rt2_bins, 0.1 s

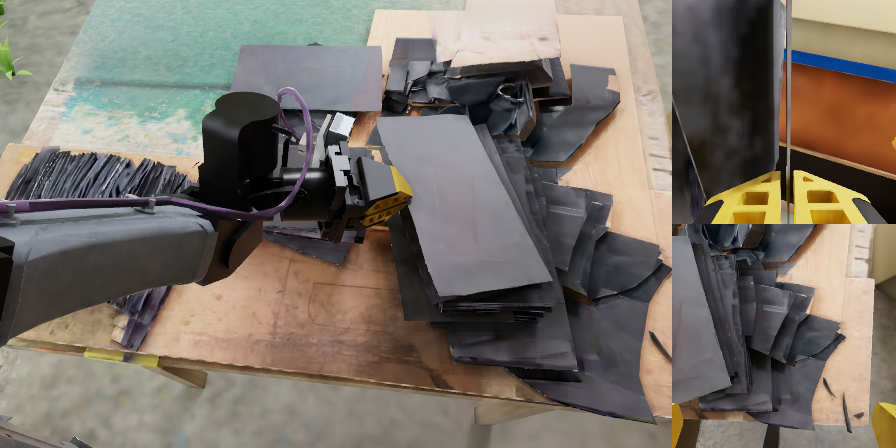R 270 -275 317, 47 1 -88, -1 -100 -2, 93. L 329 -36 153, 20 -95 -23, 11 -21 97, 2. Camera 67 -5 568, 47 8 -88, 8 -100 -5

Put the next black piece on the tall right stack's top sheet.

0 128 128 128 128 128 128 0 128 128 126 128 127 128 255
